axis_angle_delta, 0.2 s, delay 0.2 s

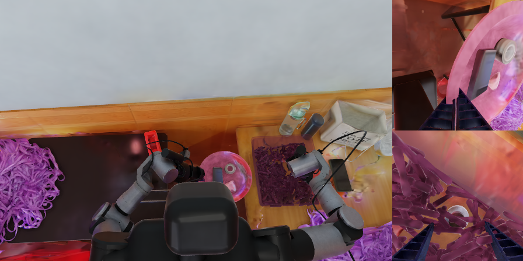R 345 -505 23, 21 -27 -94, -80 -60 -1, 77. L 313 -56 81, 5 -56 -83, 7 -82 56, 4. Camera -15 -10 1331, 42 -2 -91, -5 -100 0

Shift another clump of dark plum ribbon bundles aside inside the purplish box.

right position: 0.2 -0.2 -1.0; rotation: -0.41 0.26 0.87 0.1; gripper: 7.8
left position: 0.0 0.0 0.0; gripper: 0.0
